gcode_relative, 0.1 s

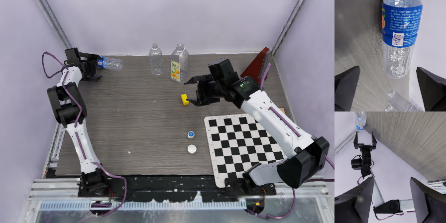R 302 -59 267, 52 44 -73, -77 -12 -62, 55. L 604 394 73, 72 -6 -70, 68 -15 71, 88. Camera -178 5 949, 50 3 -87, 0 -100 -3

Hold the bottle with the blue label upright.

T1 G91 G1 X0.0 Y0.0 Z0.0 A0.0 B0.0 C0.0 S56.3
T2 G91 G1 X1.5 Y0.0 Z-0.3 A0.0 B-0.4 C0.0 S88.8
